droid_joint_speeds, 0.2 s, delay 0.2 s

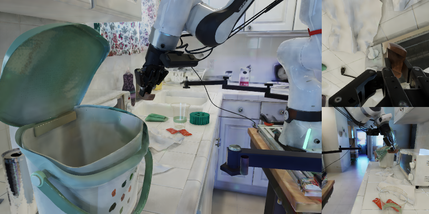R joints 28 0 -13 -132 -34 145 80, 567 107 223, 35 -24 -91, 62 79 3, 23. Camera 435 889 374, 10 -96 -25, -99 -10 0

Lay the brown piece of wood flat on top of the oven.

[-0.07, 0.31, -0.04, 0.34, 0.13, 0.07, -0.23, 1.00]
